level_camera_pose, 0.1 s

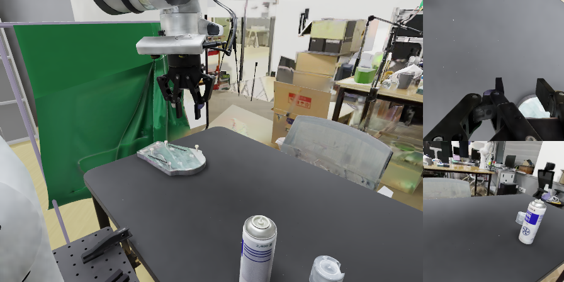R -56 212 580, 4 100 -6, -95 6 30, 44. Camera 506, 0 44 90, 100 0 0
R486553395504600494405506530044

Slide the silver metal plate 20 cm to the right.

R487558406504600495402505517045
